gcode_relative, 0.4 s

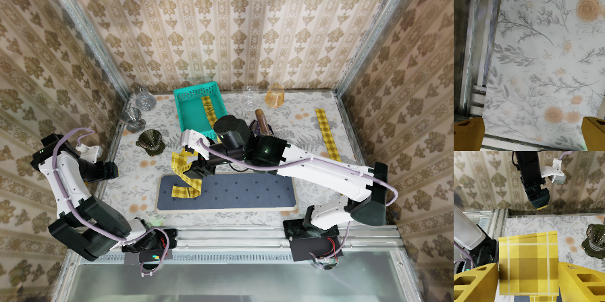R 155 117 326, 7 93 -37, 100 -8 -1, 44. L 203 445 157, 19 3 -98, 18 -98 1, 70. Camera -124 1 852, 50 -1 -87, -7 -100 -3

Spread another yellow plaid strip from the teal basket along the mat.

T1 G91 G1 X1.0 Y-38.8 Z-26.8 A-5.5 B0.1 C0.1 S40.9
T2 G91 G1 X0.0 Y0.0 Z0.0 A0.0 B0.0 C0.0 S70.8
